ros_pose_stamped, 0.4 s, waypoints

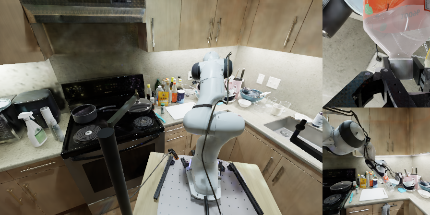R 878 -33 294, 83 -8 -55, -23 85 -48, 32. Camera -523 156 811, 85 12 -52, 13 -99 0
pose: {position: {x: 0.8782, y: -0.0327, z: 0.2939}, orientation: {x: -0.222, y: 0.851, z: -0.163, w: 0.447}}
gripper: {position: 0.0322}

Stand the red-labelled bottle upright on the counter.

pose: {position: {x: 0.8857, y: -0.1291, z: 0.3144}, orientation: {x: -0.023, y: 0.866, z: -0.092, w: 0.492}}
gripper: {position: 0.0003}
